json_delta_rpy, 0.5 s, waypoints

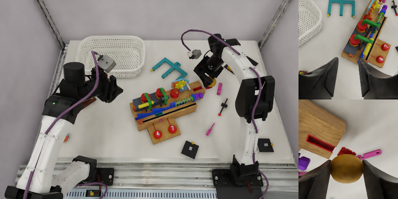R 427 -219 96, 16 21 -97, 78 -62 -1, 58. L 259 175 294, 65 -63 -42, -67 -74 7, 37. Camera -182 46 958, 50 1 -86, 1 -100 -1

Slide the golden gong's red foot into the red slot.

{"right": {"position": {"x": -1.6, "y": 7.3, "z": 0.7}, "rotation": {"roll": -0.4, "pitch": -0.9, "yaw": 0.4}, "grip": 0.48}, "left": {"position": {"x": 0.1, "y": 0.0, "z": 0.2}, "grip": 0.42}}
